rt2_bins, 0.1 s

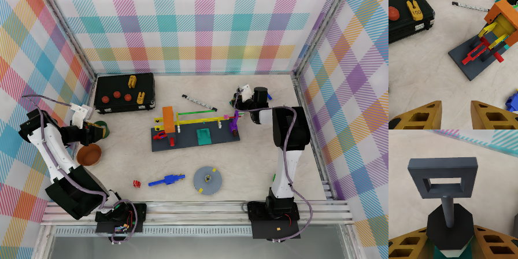R 540 -209 45, 76 43 -49, 50 -86 1, 30. L 257 355 239, 54 -55 -64, -51 -82 27, 24. Camera -163 1 960, 50 1 -87, -1 -100 -1

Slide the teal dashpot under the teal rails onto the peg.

0 127 129 134 129 130 130 255 128 128 128 128 128 128 188
